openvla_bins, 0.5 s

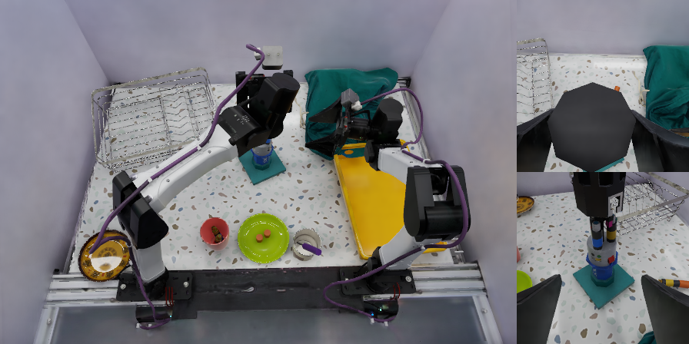R 143 -114 910, -98 -16 9, 18 -85 49, 85. L 11 -198 822, -6 -70 71, 100 -5 3, 73. Camera 961, 0 -49 -87

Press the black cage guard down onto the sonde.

128 128 128 128 128 128 255 129 135 142 130 128 126 95
